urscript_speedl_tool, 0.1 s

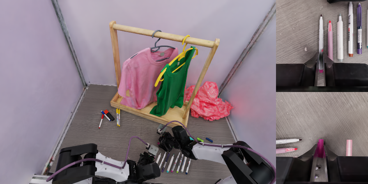R 151 845 351, -63 65 42, 57 3 82, 13. L 65 845 244, 37 66 65, 87 0 -49, 9. Camera 864, 1 73 69, 100 -1 0

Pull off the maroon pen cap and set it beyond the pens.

speedl(in_tool([0.003, -0.004, -0.001, 0.04, -0.02, -0.02]), a=5) # right
rq_move(255) # right
speedl(in_tool([0.000, 0.000, 0.000, 0.00, 0.00, 0.00]), a=5) # left
rq_move(255) # left
